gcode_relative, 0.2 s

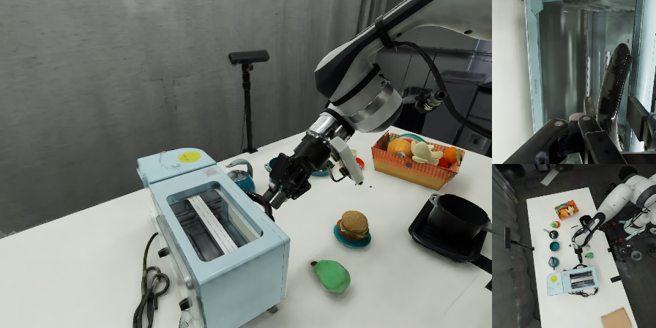R 642 233 191, 2 81 -59, 5 59 81, 35. Camera 287 555 571, 70 -50 -51, -59 -81 -2

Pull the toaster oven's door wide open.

G91 G1 X0.0 Y0.0 Z0.0 A-0.1 B-0.2 C0.0 S25.4
